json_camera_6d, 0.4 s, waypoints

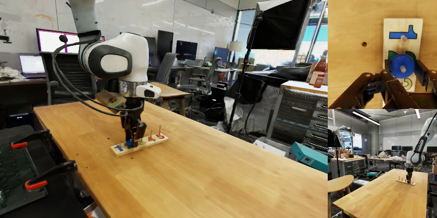R -112 113 612, -8 94 32, -61 -30 73, 38. Camera 336, 8 -94 -32
{"arm": {"position": [-0.112, 0.113, 0.612], "rotation": [-0.785, 0.137, -0.604, -0.614, -0.303, 0.729], "gripper": 0.038}}

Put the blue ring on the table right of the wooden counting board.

{"arm": {"position": [-0.111, 0.101, 0.608], "rotation": [-0.794, 0.129, -0.594, -0.602, -0.301, 0.740], "gripper": 0.000}}
